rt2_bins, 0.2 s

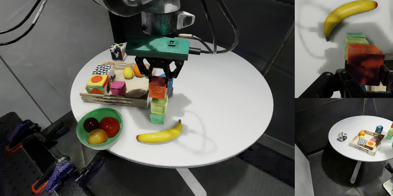R 540 -193 185, 0 1 -100, -41 91 1, 48. Camera 214 -417 498, 55 47 -69, 62 -79 -4

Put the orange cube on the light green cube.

0 127 127 127 128 128 128 233
